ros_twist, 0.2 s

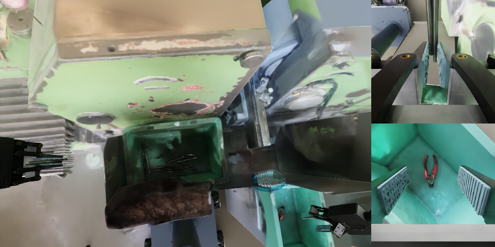R 183 -478 239, -28 30 -91, 71 70 1, 62. L 483 324 528, 0 -25 -97, 100 -1 1, 10. Camera 459 26 1037, 18 -6 -98, -8 -100 5

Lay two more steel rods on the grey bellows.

right_twist: {linear: {x: 0.000, y: 0.000, z: 0.000}, angular: {x: 0.00, y: 0.00, z: 0.00}}
right_gripper: {position: 0.063}
left_twist: {linear: {x: 0.100, y: 0.197, z: -0.152}, angular: {x: -0.07, y: 0.01, z: -0.01}}
left_gripper: {position: 0.000}
